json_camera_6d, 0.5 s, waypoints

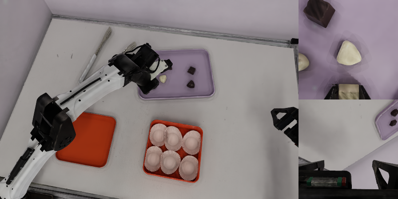R 398 64 596, -2 -34 94, -79 -58 -22, 90. L 14 -63 822, 36 13 92, 52 79 -32, 25. Camera 758, -1 -37 -93
{"right": {"position": [0.398, 0.064, 0.596], "rotation": [-0.617, 0.743, 0.260, -0.787, -0.575, -0.224], "gripper": 0.090}, "left": {"position": [0.014, -0.063, 0.822], "rotation": [0.773, -0.596, -0.216, 0.522, 0.792, -0.317], "gripper": 0.025}}

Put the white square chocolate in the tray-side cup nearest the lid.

{"right": {"position": [0.398, 0.064, 0.596], "rotation": [-0.617, 0.743, 0.260, -0.787, -0.575, -0.224], "gripper": 0.090}, "left": {"position": [0.008, -0.064, 0.811], "rotation": [0.773, -0.601, -0.203, 0.529, 0.787, -0.317], "gripper": 0.017}}
